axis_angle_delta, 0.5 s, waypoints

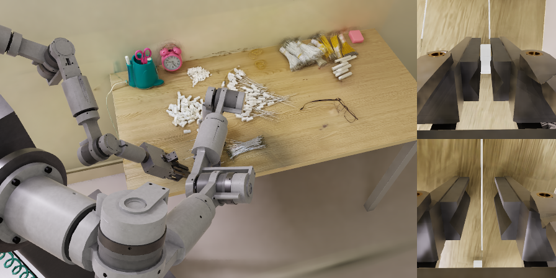R 482 -107 15, 0 0 -100, -31 -95 0, 21. L 397 -75 27, 56 -19 -81, -31 -95 0, 7. Camera -33 -652 1188, 40 43 -81, 73 -68 0

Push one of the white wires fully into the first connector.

right rotation: -0.73 0.49 -0.47 0.1; gripper: 2.3
left position: -0.2 -0.3 -0.1; rotation: -0.31 0.58 -0.75 0.2; gripper: 0.0
